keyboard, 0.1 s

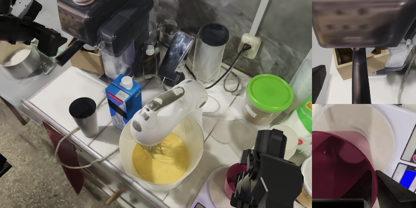R 207 666 182, 5 99 14, -34 15 -93, 2. L -290 499 580, 44 64 63, 82 1 -57, 86. Camera 789, 0 82 57, 100 0 0

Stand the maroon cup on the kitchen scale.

R> z29
